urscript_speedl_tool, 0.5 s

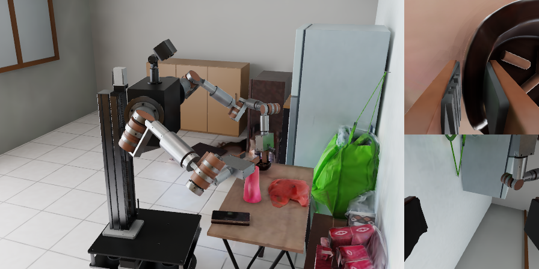R 221 716 1651, 69 -13 71, -71 1 70, 72. L 353 880 1996, 5 97 -23, -55 -17 -82, 15. Base. Head 0 54. Camera 941, 0 34 94, 100 0 0

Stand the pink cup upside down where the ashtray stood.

speedl(in_tool([0.000, 0.000, 0.000, 0.00, 0.00, 0.00]), a=5) # right
rq_move(0) # right
speedl(in_tool([0.003, -0.017, 0.061, 0.00, 0.00, -0.01]), a=5) # left
rq_move(255) # left
set_base([0.000, 0.000, 0.000])
set_head([0.00, 0.00])
